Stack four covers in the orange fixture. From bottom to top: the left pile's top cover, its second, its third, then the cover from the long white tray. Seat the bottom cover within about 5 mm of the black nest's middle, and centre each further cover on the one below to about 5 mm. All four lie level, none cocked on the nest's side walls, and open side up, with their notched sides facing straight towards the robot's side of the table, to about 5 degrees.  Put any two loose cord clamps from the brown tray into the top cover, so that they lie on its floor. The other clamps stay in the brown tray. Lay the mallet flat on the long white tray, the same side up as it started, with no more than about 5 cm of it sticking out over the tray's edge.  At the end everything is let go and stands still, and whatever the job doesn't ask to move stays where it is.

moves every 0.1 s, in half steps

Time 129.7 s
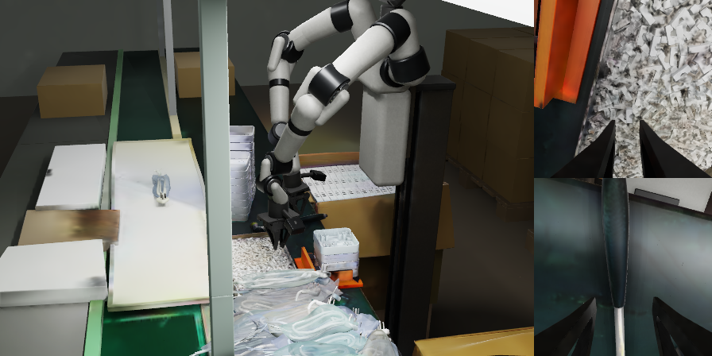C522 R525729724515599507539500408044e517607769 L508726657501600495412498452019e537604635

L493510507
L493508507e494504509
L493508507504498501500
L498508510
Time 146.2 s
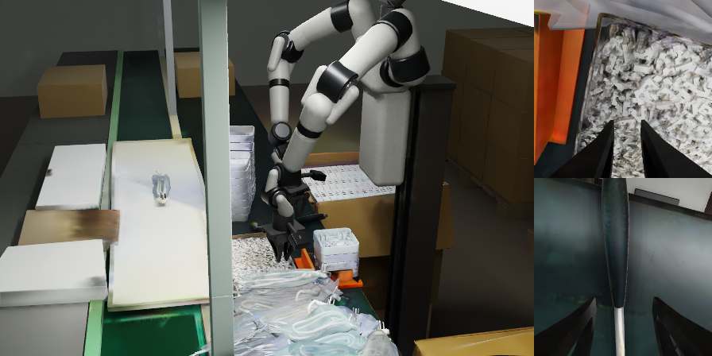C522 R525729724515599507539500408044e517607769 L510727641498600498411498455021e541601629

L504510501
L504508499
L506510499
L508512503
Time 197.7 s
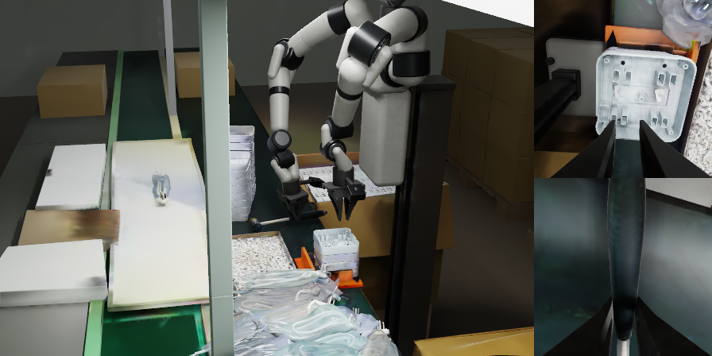C522 R524735725515599507542500409017e518612768 L551701650503599487403500476019e557576622

R502480500
R504482501
R504484501
R506486501
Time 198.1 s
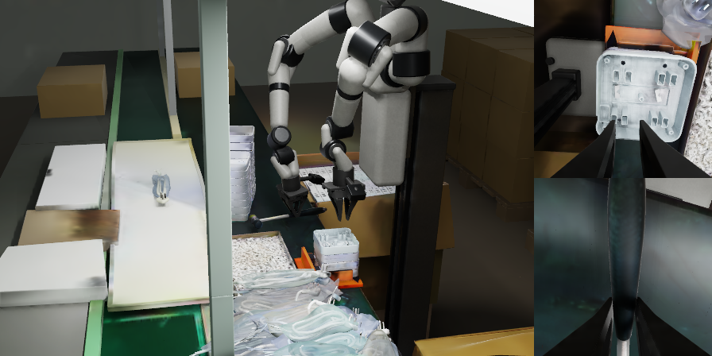C522 R524733725515599506542500409017e518610769 L551701650503599487403500476019e557576622

R504486501
R504486501
R504486501
R506486499
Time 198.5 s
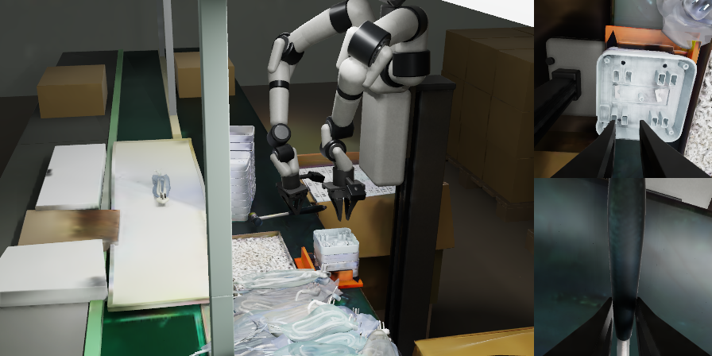C522 R524731725515599507542500409017e518608770 L551701650503599487403500476019e557576622

R506486501
R504486501
R504486501
R506486501
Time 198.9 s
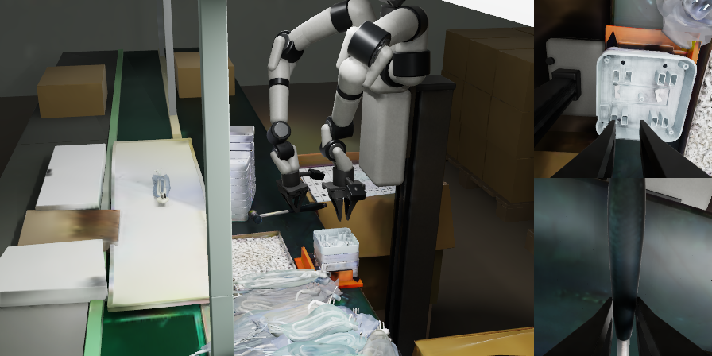C522 R524729725515599507542500409017e518607770 L551701650503599487403500476019e557576622

R506486499
R504488501
R504492501
R506496499e503502509
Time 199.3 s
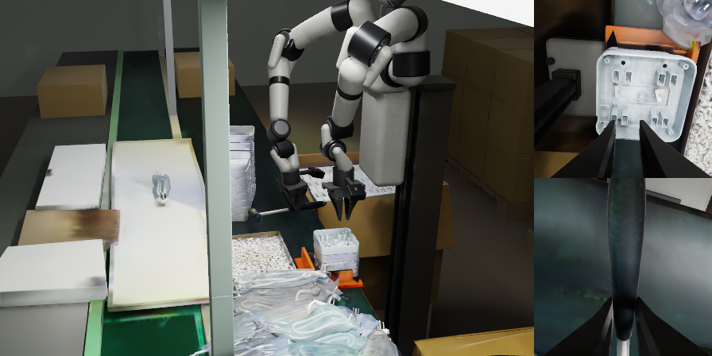C522 R524727725515599507542500409017e518606771 L551701650503599487403500476019e557576622

R506496499
R504496499
R505496495
R503498496
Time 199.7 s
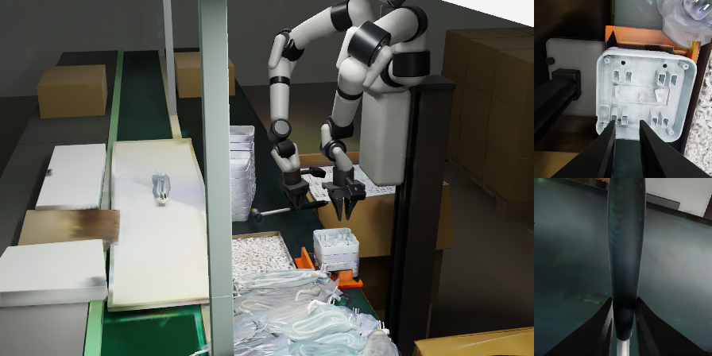C522 R525727725516599507541500409017e518606771 L551701650503599487403500476019e557576622

hold
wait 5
R479488480500506500490
R460476462500512500490
R444468451500518502490
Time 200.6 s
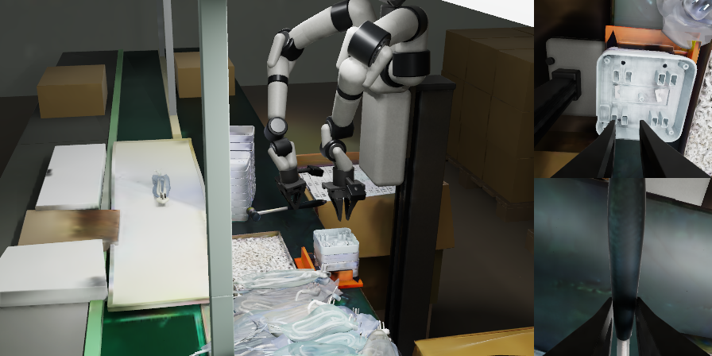C522 R521724720516598506537499407017e518605771 L551701650503599487403500476019e557576622

R455480468500512502490
R458484472502510500490
R455484470502514498490
R439478455500516502490
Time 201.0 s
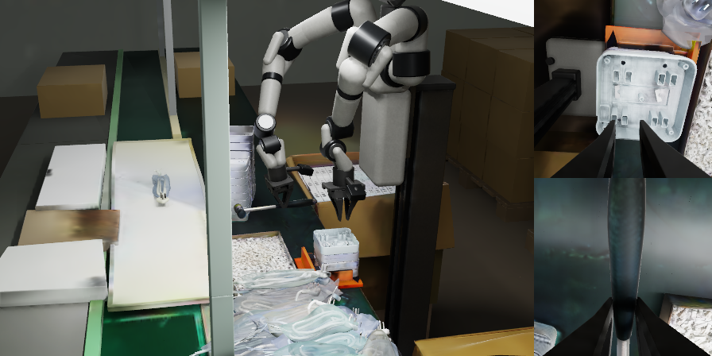C522 R512720714517598505529500404017e516605767 L551701650503599487403500476019e557576622

R455484466500512502490
R456490472500514500490
R449492468500518498490
R434490460500520500490
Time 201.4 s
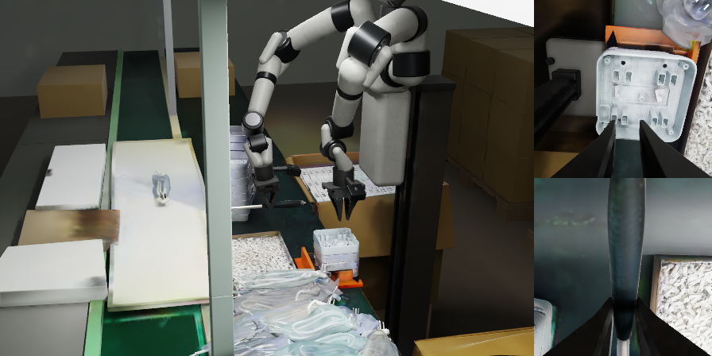C522 R502717707517599503519500402017e515606764 L551701650503599487403500476019e557576622

R446492464500528500490
R457500470500538500490
R453504477500542500490
R451504479500542500490
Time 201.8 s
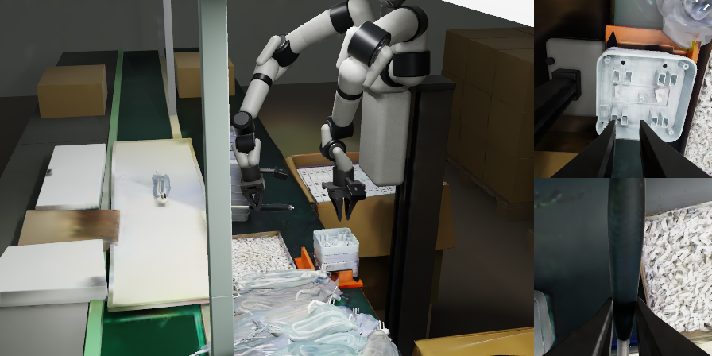C522 R492716701517598499495500400017e514608761 L551701650503599487403500476019e557576622

R451504479500542500490
R449506477500542500490
R451510481500542500490e499530492
R453512481500544500490e499530492
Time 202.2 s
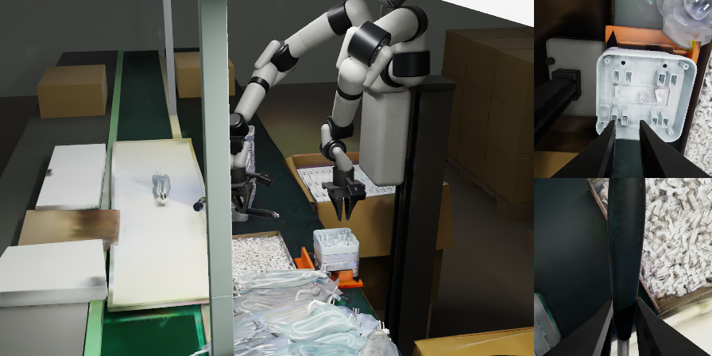C522 R482717697515599493466499406017e513612759 L551701650503599487403500476019e557576622

R452514483500544498490
R451518487502542498490
R446516482500542500490
R449516481498542500490
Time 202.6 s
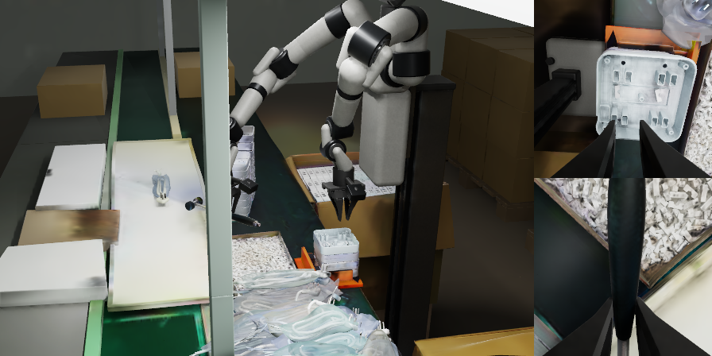C522 R471719694513599489440499420017e513617755 L551701650503599487403500476019e557576622

R449518481500542498490
R448520483500542498490
R445520478500542498490
R445522476498538498490
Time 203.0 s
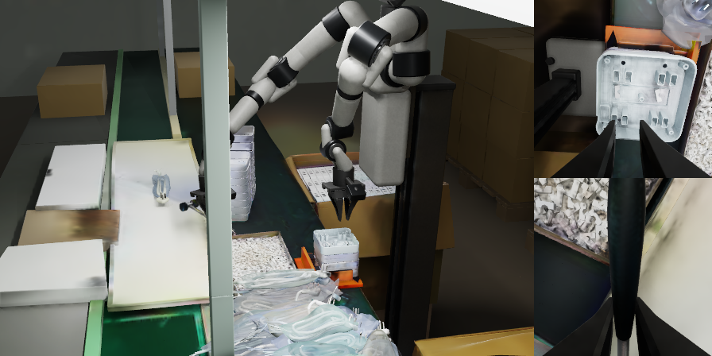C522 R459722691510598485419499441017e513622747 L551701650503599487403500476019e557576622

R467516482500524498490
R478518484500522500490
R474522485500528500490
R476520488500526500490
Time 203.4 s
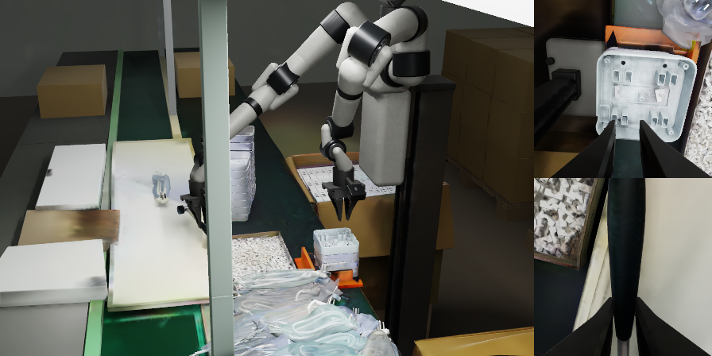C522 R452726689508598484410500456017e513625736 L551701650503599487403500476019e557576622

R488522490500516498490
R494524489500510500490
R502524490500508498490
R507524495501506496490
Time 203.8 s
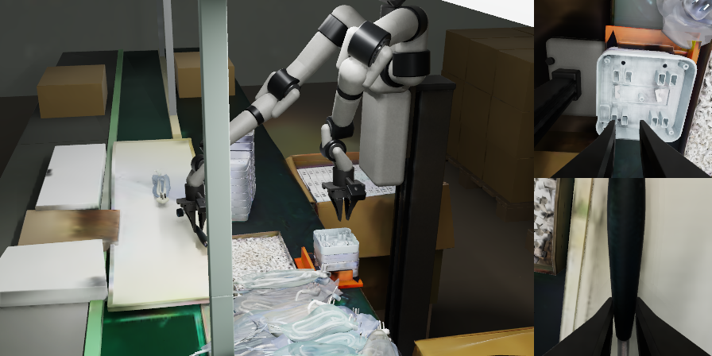C522 R450729689506598483407500464017e514630732 L551701650503599487403500476019e557576622

R503520492500506498490
R500510490
R502506486
R502508488
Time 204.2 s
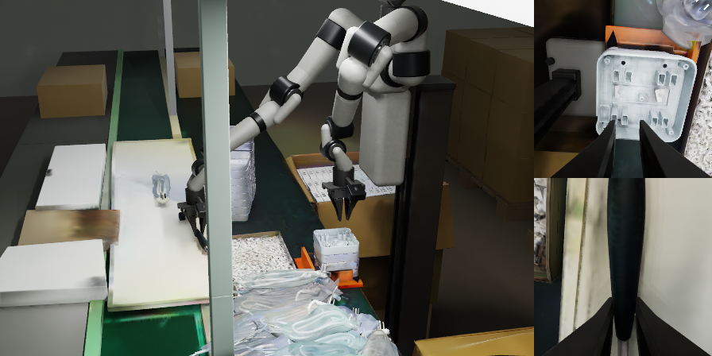C522 R449732689506598484406500466017e516635732 L551701650503599487403500476019e557576622

R501508492
R506508491
R506504487
R504500487
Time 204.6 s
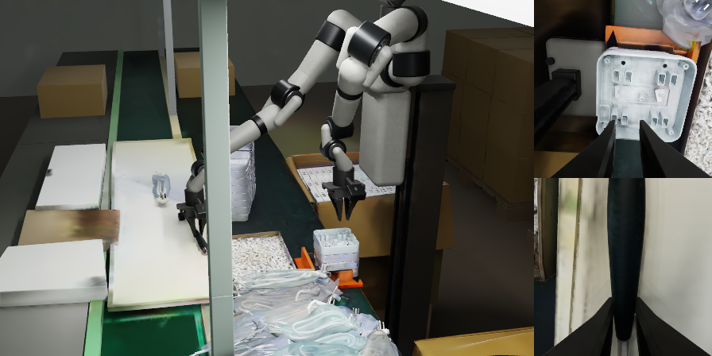C522 R449733689506599484406500466017e517637732 L551701650503599487403500476019e557576622

R504500489498500500529
R504500489498500500529
R504502491498498500525
R503502494500500500506
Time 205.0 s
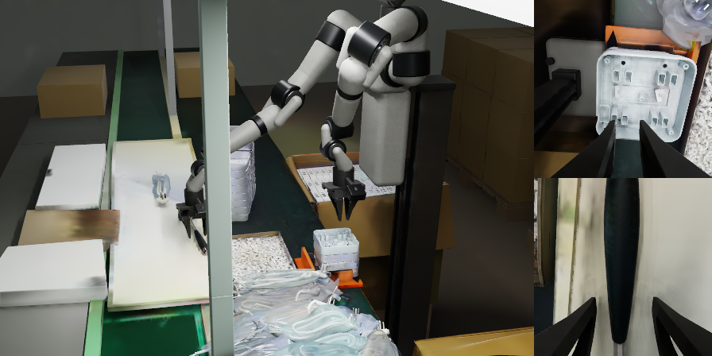C522 R448732687505598483406499466044e517637731 L551701650503599487403500476019e557576622

R504502501
R505504505
R499502504
R499502506
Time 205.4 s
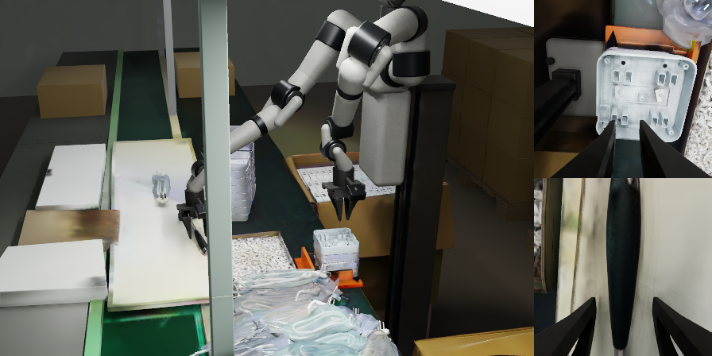C522 R449732686506598483406499465044e517637731 L551701650503599487403500476019e557576622

hold
hold
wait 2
R502488500
R500472500
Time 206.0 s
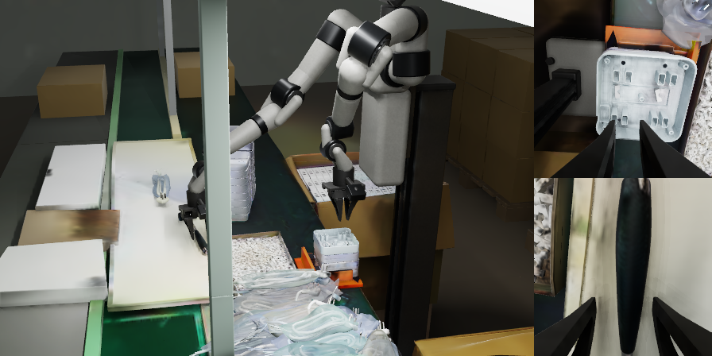C522 R452732686508598483407502464044e516634732 L551701650503599487403500476019e557576622

R487448506
R477434512
R488412510
R499396504e484450587
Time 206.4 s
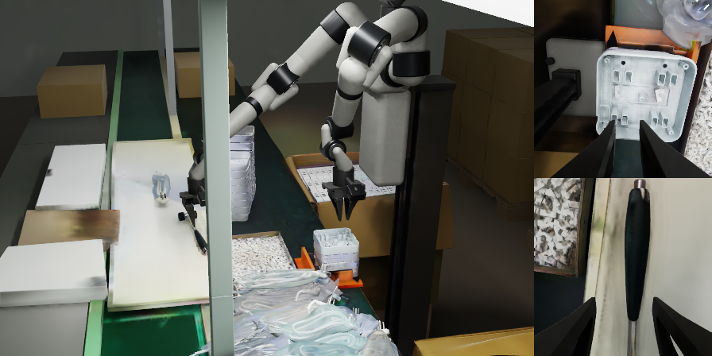C522 R452722687508598484406503466044e513625737 L551701650503599487403500476019e557576622

R494424499e491472561
R493470505
R504504509
R507506505
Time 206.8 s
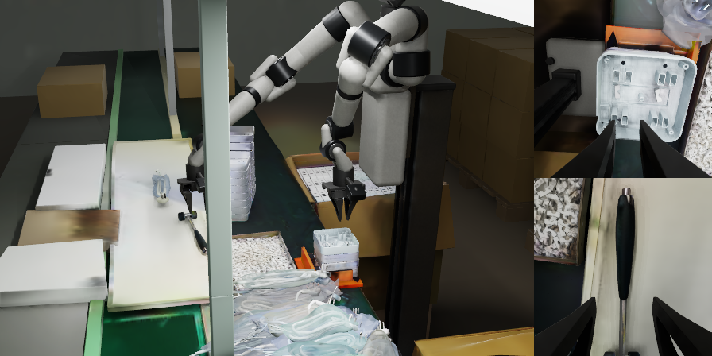C522 R450712686504599484406498466044e512621745 L551701650503599487403500476019e557576622

R504500499
R505500497
hold
hold
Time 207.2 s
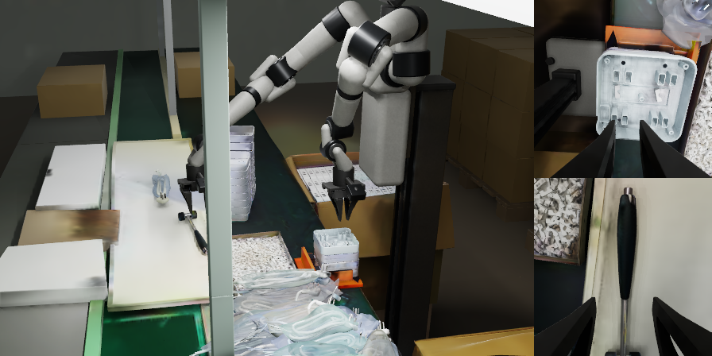C522 R451712687505599484406499466044e512621745 L551701650503599487403500476019e557576622

hold
hold
hold
hold
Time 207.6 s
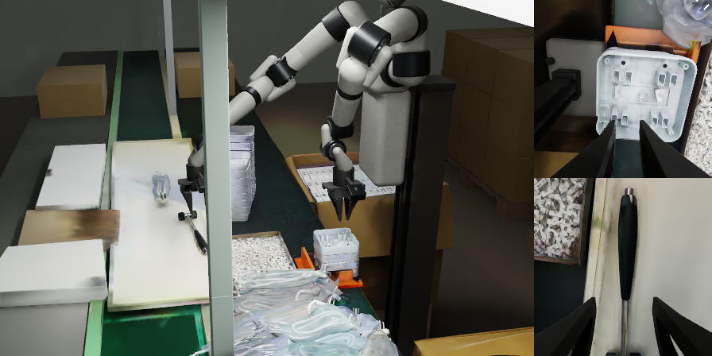C522 R451712687505599484406499466044e512621745 L551701650503599487403500476019e557576622

hold
hold
hold
hold
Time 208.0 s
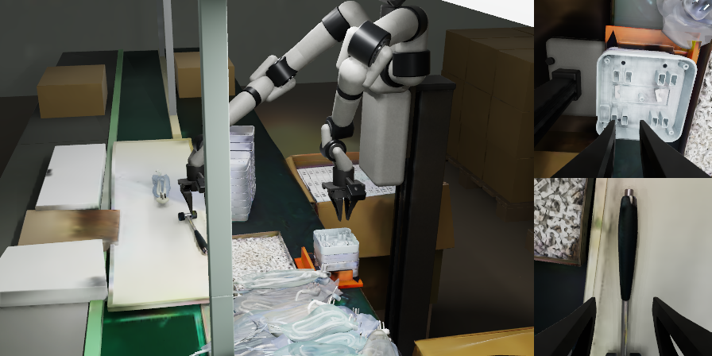C522 R451712686505599484406499466044e512621745 L551701650503599487403500476019e557576622

hold
hold
hold
hold
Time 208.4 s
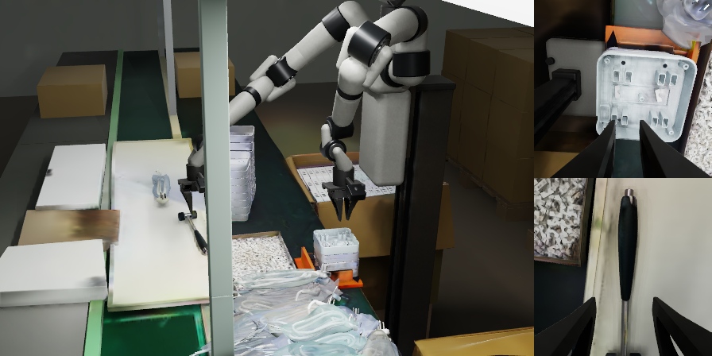C522 R451712686505599484406499466044e512621745 L551701650503599487403500476019e557576622

done
